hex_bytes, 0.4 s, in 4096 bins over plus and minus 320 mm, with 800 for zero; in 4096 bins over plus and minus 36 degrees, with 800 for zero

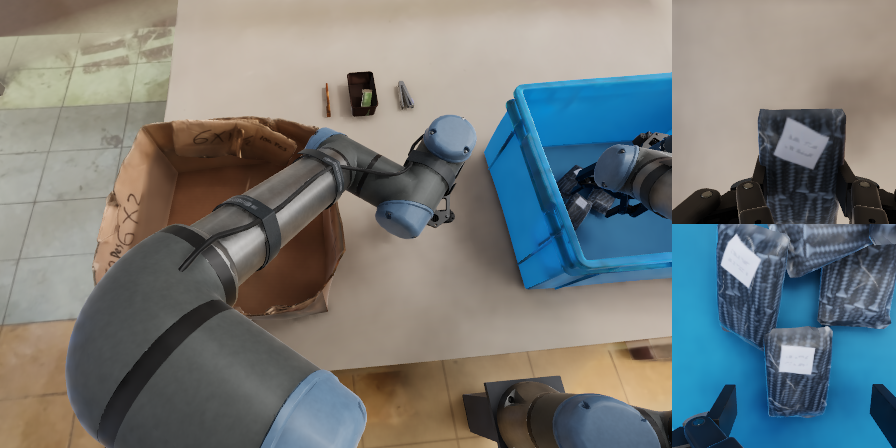R 619 764 384, -12 99 2, 80 11 -59, 88. L 174 749 364, -2 99 10, -99 -1 -12, 44. Camera 835, 2 92 39, 100 -2 0

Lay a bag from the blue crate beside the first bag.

8008008008008008000008147F383E80A7F682BF44
